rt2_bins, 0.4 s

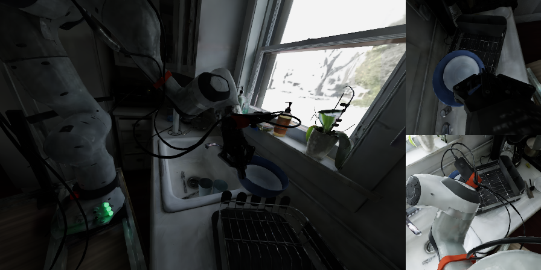R 372 -336 246, -5 -59 -81, -94 30 -16, 4. Camera 46 -508 528, 58 69 -43, 80 -59 12

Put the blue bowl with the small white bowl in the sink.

0 155 220 138 116 130 164 255
